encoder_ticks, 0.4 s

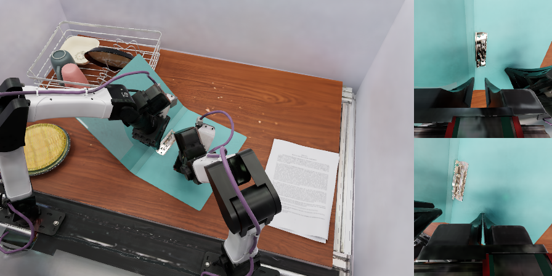R joints 41 91 37 6 6 42, 271 -67 19, 57 35 -75, 5 -92 -39, 0. L joints -46 106 79 -41 -11 -30, 291 28 74, 38 -12 -92, -24 -97 3, 26. Camera -241 -282 945, 56 15 -82, 26 -97 0
2509,3079,2469,2111,2116,2531,0,1528,3255,2945,1582,1918,1702,26

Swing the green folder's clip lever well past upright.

2508,3089,2469,2086,2119,2528,0,1523,3293,2958,1565,1915,1705,25
